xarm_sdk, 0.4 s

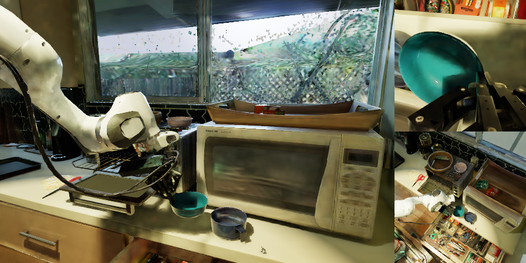R 605 -190 89, 23 -24 -94, -12 96 -27, 4. Camera 25 -605 436, 86 48 -19, 48 -88 -1
arm.set_servo_cartesian([604.7, -190.3, 89.4, -164.0, 10.9, -169.9])
arm.set_gripper_position(40)

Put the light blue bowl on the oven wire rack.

arm.set_servo_cartesian([603.1, -183.2, 161.2, -164.1, 11.0, -169.8])
arm.set_gripper_position(1)
